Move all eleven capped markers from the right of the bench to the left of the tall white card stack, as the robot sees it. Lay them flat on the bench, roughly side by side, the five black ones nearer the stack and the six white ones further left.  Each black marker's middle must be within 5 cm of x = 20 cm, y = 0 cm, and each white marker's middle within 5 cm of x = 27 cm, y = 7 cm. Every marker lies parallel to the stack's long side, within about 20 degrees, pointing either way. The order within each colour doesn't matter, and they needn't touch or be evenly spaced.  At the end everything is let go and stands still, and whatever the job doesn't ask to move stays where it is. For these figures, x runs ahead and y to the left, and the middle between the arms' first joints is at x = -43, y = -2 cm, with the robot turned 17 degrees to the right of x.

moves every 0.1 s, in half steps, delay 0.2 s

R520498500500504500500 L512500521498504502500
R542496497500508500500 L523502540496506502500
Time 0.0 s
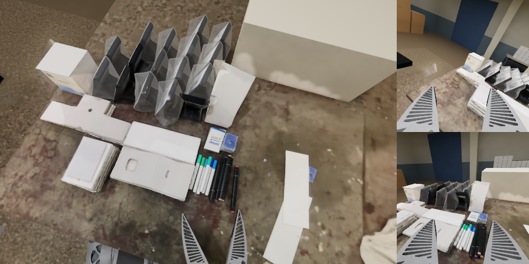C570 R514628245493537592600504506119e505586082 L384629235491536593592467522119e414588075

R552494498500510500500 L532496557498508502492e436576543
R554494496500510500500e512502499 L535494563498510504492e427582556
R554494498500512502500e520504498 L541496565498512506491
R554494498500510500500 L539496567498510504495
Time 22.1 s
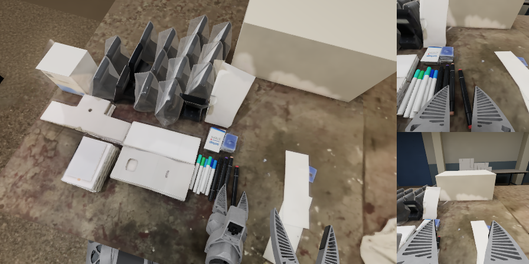C570 R566623242524537590596505472119e529585082 L536670260530566569593494465054e433614171

L501516514
L501512518
L502508520
L503510518
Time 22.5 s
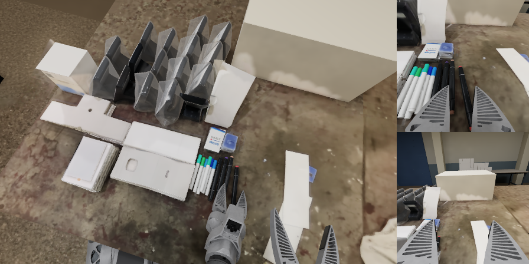C570 R566623242524537590596505472119e529585082 L537673262530566569593494465054e433614172

L507504519
L513502519
L519502518
L512500523
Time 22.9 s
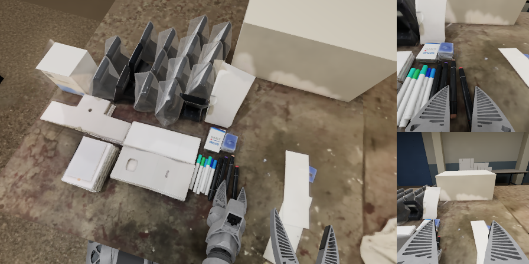C570 R566623242524537590596505472119e529585082 L539675264530567568593494464054e434611176

L506498527
L501498518
L495500510
L496502502
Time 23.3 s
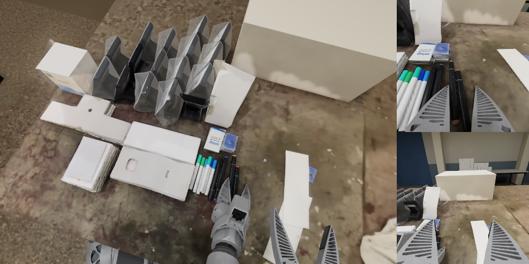C570 R566623242524537590596505472119e529585082 L541676267530566569593494464054e435607182

L496504502
L498502500500500502469
L498502500500500502469
L500500500500500500486
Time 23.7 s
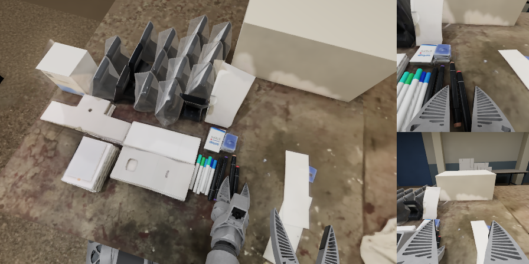C570 R566623242524537590596505472119e529585082 L540676267530566569593495465037e435607183

L500500500500500500494
L500502500500500500494
L500502500500500500494
L500498500500500500504
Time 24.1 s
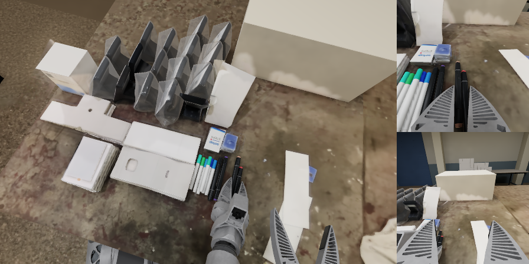C570 R566623242524537590596505472119e529585082 L540676267530566569593495464030e435607183

L500494500
L498480500
L498468502
L498452502
L500442500
L502460498
